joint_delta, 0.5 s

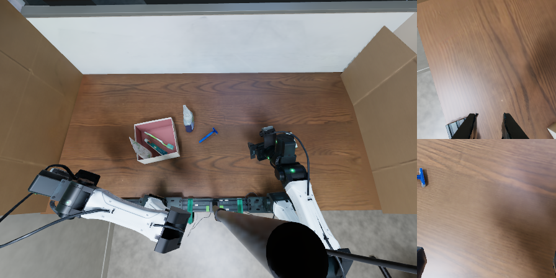R joints 6 50 32 -27 -10 -8, 268 -198 159, 67 22 -71, 30 -95 -2, 88. L joints 69 54 65 -66 0 0, 79 470 267, 19 53 -83, 94 -33 0, 19. Camera 28 31 907, 32 0 -95, -1 -100 0

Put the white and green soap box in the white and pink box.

R285549488493389337501 L500500500500500500501
